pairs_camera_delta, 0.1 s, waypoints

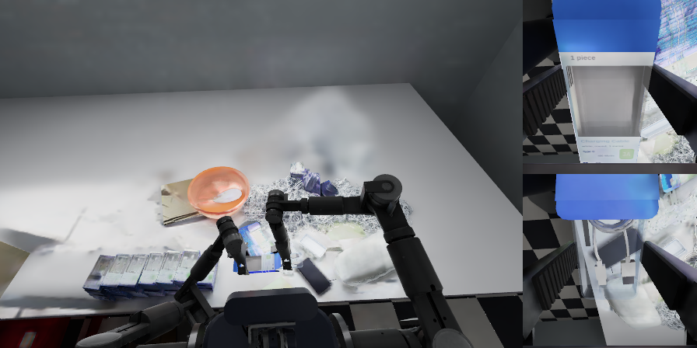R 114 356 1095, 22 65 72, 2 -74 67, 62. L -60 387 1131, 19 66 73, 2 -74 67, 69. Camera 1280, -1 -67 -74

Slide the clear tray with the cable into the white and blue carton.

R: position x=-4 y=+2 z=+1 rotation rx=+0.0 ry=-0.3 rz=+0.3 grip=-4 | L: position x=+1 y=-2 z=+0 rotation rx=-0.1 ry=-0.3 rz=+0.4 grip=-6
